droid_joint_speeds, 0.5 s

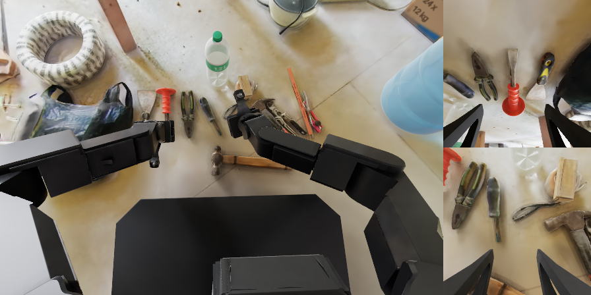R joints -37 19 80 -79 -61 -39 33, 451 -47 142, 47 22 -85, 33 -94 -6, 51. L joints 48 -38 -94 90 -85 -53 21, 417 217 147, 35 2 -94, 0 100 2, 71. Camera 156 42 951, 24 -4 -97, -4 -100 3

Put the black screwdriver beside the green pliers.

[0.01, -0.01, 0.00, 0.00, 0.01, -0.02, 0.00, 0.48, 0.00, 0.00, 0.00, 0.00, 0.00, 0.00, 0.00, 0.28]
